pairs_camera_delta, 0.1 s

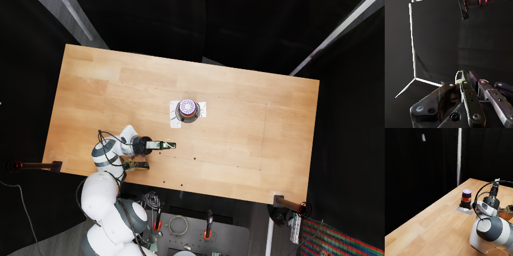R -77 66 1315, 86 -3 -51, 51 8 86, 9. Camera 1582, 0 -11 -99

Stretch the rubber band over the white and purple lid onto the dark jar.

position x=+0 y=+0 z=-1 rotation rx=+18.9 ry=-0.5 rz=-11.3 grip=+1
